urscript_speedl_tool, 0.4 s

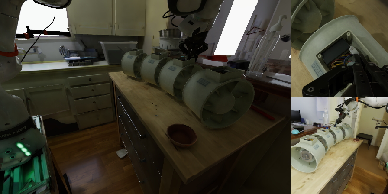R 222 88 625, 9 80 60, 98 5 -21, 5. Camera 321, 1 45 89, 100 -3 0

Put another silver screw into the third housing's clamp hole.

speedl(in_tool([0.001, 0.002, 0.004, 0.01, 0.00, 0.00]), a=5)
rq_move(204)
